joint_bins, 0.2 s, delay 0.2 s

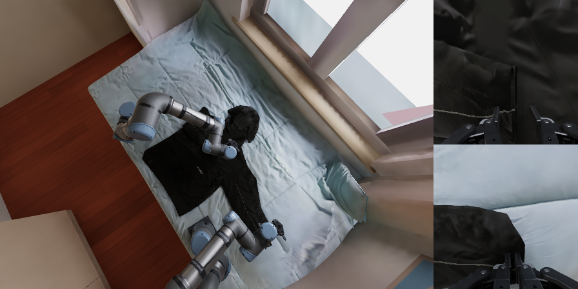R joints -82 -75 -137 -64 71 18, 323 -636 180, -4 -34 -94, -14 -93 35, 9. L joints -134 -130 -87 -66 98 -56, 381 -43 53, -5 26 -97, 18 -95 -26, 44. Camera 247 -220 1318, 11 18 -98, 86 -52 0

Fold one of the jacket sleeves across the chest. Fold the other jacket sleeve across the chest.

152 130 151 97 134 152 0 141 136 132 125 129 183 145
